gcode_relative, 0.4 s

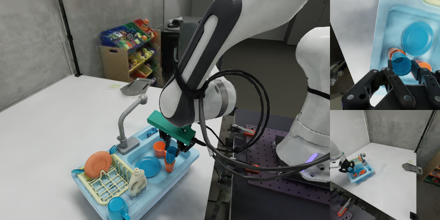R 412 99 152, 16 5 -99, 95 -26 14, 41. Camera 289 549 640, 26 -78 -57, -95 -32 0

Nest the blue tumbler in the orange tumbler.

G91 G1 X4.7 Y0.8 Z-9.8 A-1.1 B7.3 C-0.2 S1.1
